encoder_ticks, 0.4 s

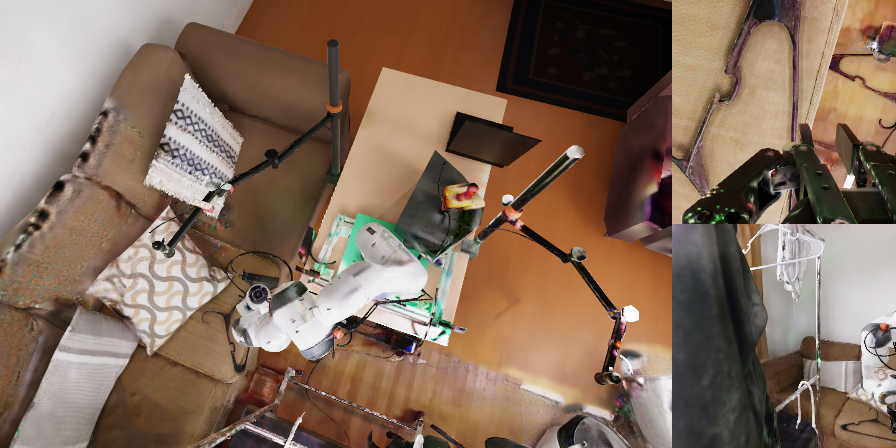R joints -27 64 -20 -114 99 169 -146, 226 -436 109, 0 -16 -99, -21 97 -16, 22. Camera 361 -39 1780, -33 -13 -93, -36 93 0
1744,2772,1816,752,3170,3969,383,22

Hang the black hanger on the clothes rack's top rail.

1760,2822,1800,798,3261,3980,312,22
